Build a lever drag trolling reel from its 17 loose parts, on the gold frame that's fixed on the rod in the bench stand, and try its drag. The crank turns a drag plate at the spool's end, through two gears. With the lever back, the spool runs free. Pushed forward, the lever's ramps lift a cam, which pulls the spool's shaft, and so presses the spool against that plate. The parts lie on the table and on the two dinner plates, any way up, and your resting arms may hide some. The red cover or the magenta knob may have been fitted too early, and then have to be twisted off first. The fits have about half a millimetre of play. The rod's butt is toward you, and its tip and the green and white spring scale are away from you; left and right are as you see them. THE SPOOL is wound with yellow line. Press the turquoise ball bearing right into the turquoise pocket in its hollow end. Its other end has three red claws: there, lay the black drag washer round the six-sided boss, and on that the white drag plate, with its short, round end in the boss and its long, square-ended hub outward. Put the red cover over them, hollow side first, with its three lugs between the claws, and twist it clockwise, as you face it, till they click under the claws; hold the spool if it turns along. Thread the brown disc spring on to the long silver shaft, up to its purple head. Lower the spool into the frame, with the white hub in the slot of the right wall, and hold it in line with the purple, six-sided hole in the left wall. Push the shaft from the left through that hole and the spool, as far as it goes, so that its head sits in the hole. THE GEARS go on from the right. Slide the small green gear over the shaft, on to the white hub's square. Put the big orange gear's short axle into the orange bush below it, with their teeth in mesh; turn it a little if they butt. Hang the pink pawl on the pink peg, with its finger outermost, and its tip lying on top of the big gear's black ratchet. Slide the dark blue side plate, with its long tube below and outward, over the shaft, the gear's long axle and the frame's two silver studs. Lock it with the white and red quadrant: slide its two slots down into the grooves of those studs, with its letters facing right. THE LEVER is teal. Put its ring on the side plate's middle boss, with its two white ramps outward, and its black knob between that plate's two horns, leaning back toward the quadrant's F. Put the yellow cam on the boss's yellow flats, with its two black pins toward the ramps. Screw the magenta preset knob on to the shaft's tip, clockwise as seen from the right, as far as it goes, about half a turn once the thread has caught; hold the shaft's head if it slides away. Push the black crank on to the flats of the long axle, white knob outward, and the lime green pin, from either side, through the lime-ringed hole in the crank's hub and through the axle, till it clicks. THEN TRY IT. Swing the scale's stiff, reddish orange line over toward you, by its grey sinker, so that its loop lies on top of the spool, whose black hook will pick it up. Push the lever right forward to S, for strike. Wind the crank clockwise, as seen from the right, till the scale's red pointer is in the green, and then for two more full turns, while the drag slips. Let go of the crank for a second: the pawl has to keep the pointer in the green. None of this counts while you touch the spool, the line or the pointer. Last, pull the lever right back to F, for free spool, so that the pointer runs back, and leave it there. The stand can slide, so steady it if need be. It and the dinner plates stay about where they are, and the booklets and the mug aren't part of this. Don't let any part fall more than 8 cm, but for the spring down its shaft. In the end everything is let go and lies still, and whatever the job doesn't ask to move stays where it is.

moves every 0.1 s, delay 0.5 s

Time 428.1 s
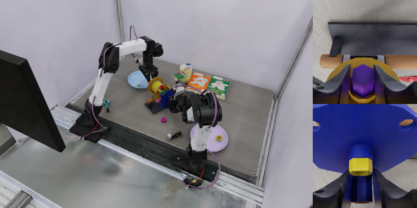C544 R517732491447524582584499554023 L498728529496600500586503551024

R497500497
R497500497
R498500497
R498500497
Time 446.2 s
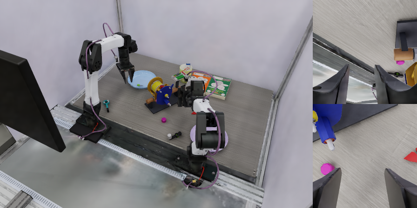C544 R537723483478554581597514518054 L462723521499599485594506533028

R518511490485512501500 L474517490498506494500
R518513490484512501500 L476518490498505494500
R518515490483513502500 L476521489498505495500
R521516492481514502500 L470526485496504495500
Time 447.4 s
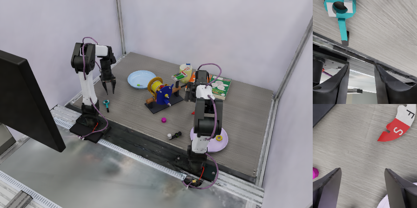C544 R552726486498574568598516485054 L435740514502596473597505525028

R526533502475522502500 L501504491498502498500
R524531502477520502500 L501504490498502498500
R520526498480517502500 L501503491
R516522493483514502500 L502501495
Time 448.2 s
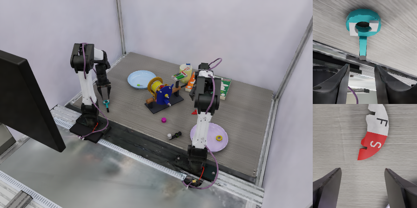C544 R564740498513590541587509452054 L428746511503595469597505523028

R510514485487507501500 L501498500
R509512484488507501500
R509512485488507501500
R509512485488507501500
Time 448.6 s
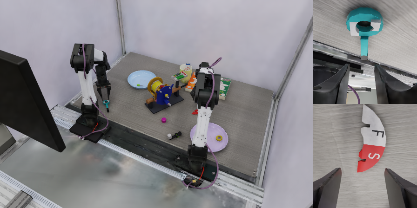C544 R567743502515592535584507446054 L429747510503595469597504523028

R509511483488506500500
R508509481489505500500
R507507479490504500500
R507506479490504501500
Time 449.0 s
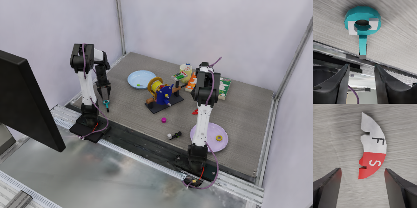C544 R568746504516594532582506443054 L429746511504595470597503523028

R506506479490504501500
R506506479490504501500
R505506481491503501500
R503505484493502500500
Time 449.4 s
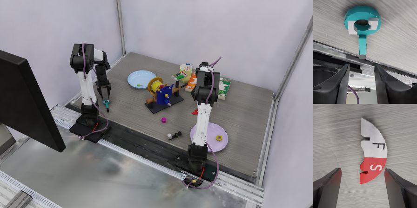C544 R568747504516594530581504441054 L429746511504595470597503523028

R500502489495501500500
R499501494
R499500497
hold
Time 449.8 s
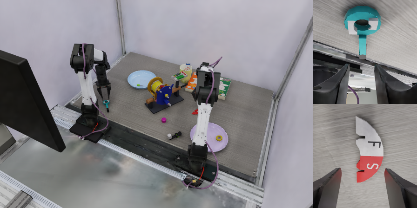C544 R570748502517595525579502439054 L429746511504595470597503523028

hold
R499500502
R500500502
R500500502
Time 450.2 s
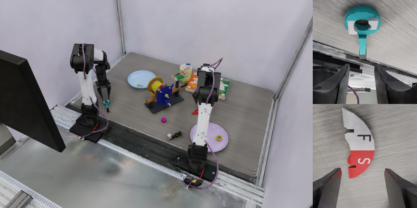C544 R570749498517596520578499438054 L429746511504595470597503523028

R501499502
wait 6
R501507505502499500500
R502513508503499500500
R502519507
R501524503
R500523498
R500522495
R500519493
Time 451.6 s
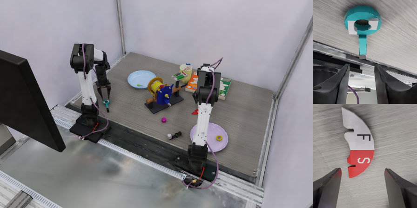C544 R570749500517596522578500438054 L429746511504595470597503523028

R500518492497500501500
R500519491496500501500
R499519491496500502500
R499517491496500501500
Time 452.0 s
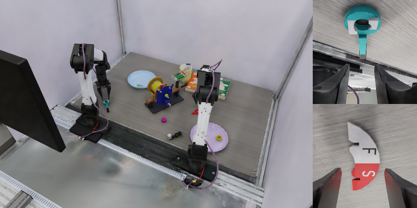C544 R571753503518595524578501438054 L429746510504595470597503523028

R499515491497500501500
R499513490497499501500
R499512490497499501500
R499511490497499501500
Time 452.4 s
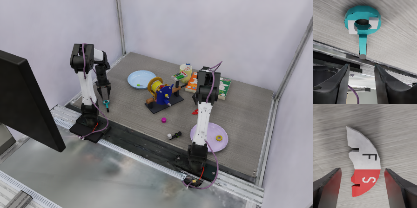C544 R571756503518595524578501438054 L429746510504595469597503523028

R499510490497500501500
R499510490497500501500
R498510489497500501500
R499508491497500501500
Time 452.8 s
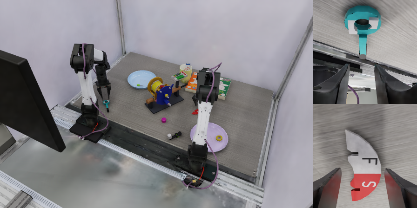C544 R571757503518595524578501438054 L429746510504595469597503523028

R499504495
hold
hold
R499500500500499501460
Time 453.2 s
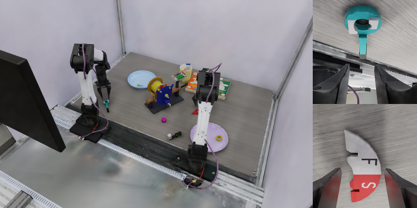C544 R571759502517596523578501437054 L429746510504595469597503523028

R499499500500499501460
R499499500500499501460
R499499500500499501465
R498499500500499501465
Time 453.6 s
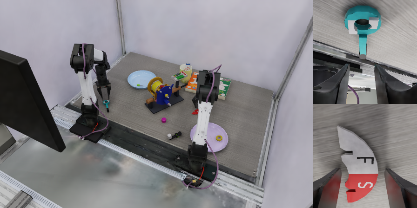C544 R571760500517596522578500437054 L429746510504595469597503523028

R498499500500499501465
hold
hold
R500484502502497498490
